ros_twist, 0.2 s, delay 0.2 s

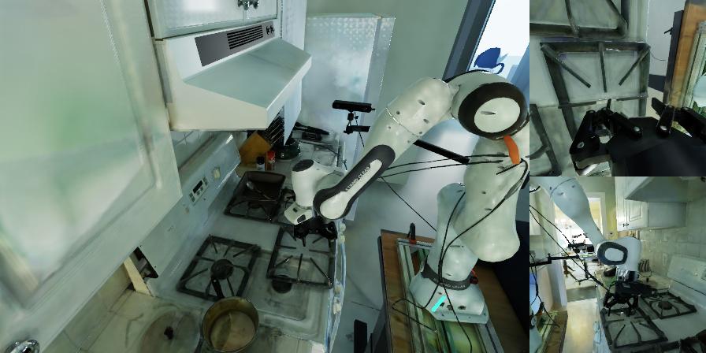R 394 -31 60, -23 -1 -97, -97 1 23, 89. Camera 392 683 803, 23 -81 -54, -96 -27 0

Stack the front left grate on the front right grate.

twist: {linear: {x: -0.036, y: 0.000, z: -0.014}, angular: {x: 0.00, y: 0.00, z: 0.00}}
gripper: {position: 0.088}
